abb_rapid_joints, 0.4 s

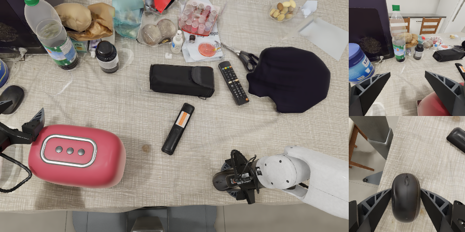R joints 0 -8 -54 -118 7 9 34, 189 -253 26, -6 34 -94, 98 22 2, 58. L joints 115 -84 -125 -133 8 49 -56, 363 302 211, 79 -24 -57, -27 -96 3, 90. Camera 154 0 847, 29 -10 -95, -3 -99 10
T_ROB_R: MoveAbsJ [0.1,-7.6,-54.3,-118.0,7.4,9.1,33.7], vmax, fine, tool0;
T_ROB_R: g_MoveTo 57.9;
T_ROB_L: MoveAbsJ [115.0,-83.8,-124.8,-133.3,8.4,49.0,-56.2], vmax, fine, tool0;
T_ROB_L: g_MoveTo 89.8;

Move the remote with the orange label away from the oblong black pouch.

T_ROB_R: MoveAbsJ [-0.8,-9.3,-54.7,-116.9,8.2,8.9,33.2], vmax, fine, tool0;
T_ROB_R: g_MoveTo 85.2;
